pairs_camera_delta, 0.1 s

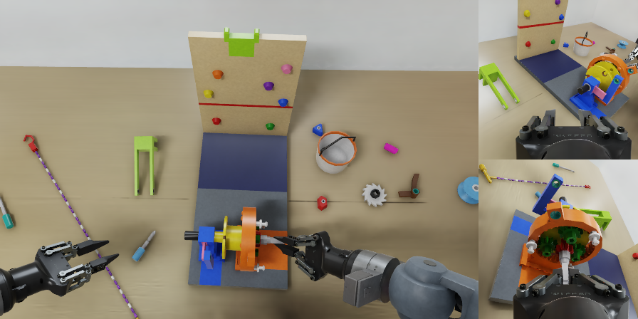R 79 168 823, -69 -12 71, 5 -99 -12, 10. L -245 169 747, 68 -18 71, 67 55 -50, 36. Camera 913, 0 -45 -90

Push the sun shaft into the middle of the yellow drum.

R: position x=-6 y=+1 z=-1 rotation rx=-0.2 ry=-0.4 rz=-0.1 grip=-10 | L: position x=+0 y=+0 z=+0 rotation rx=-0.2 ry=+0.1 rz=-0.1 grip=-1
